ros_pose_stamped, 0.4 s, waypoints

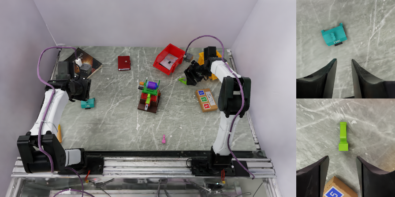R 477 -242 53, 35 49 -80, 81 -58 0, 52. L 297 302 151, 55 -14 -82, -25 -97 0, 29. Camera -200 28 953, 52 -3 -85, 0 -100 3
right_pose: {position: {x: 0.4775, y: -0.2423, z: 0.0526}, orientation: {x: -0.843, y: -0.433, z: -0.285, w: 0.145}}
right_gripper: {position: 0.0525}
left_pose: {position: {x: 0.2968, y: 0.3024, z: 0.1513}, orientation: {x: 0.947, y: -0.120, z: 0.297, w: 0.039}}
left_gripper: {position: 0.0289}

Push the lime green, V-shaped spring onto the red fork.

right_pose: {position: {x: 0.4835, y: -0.2363, z: 0.0330}, orientation: {x: -0.844, y: -0.430, z: -0.285, w: 0.146}}
right_gripper: {position: 0.0518}
left_pose: {position: {x: 0.2968, y: 0.3024, z: 0.1513}, orientation: {x: 0.948, y: -0.115, z: 0.293, w: 0.036}}
left_gripper: {position: 0.0303}
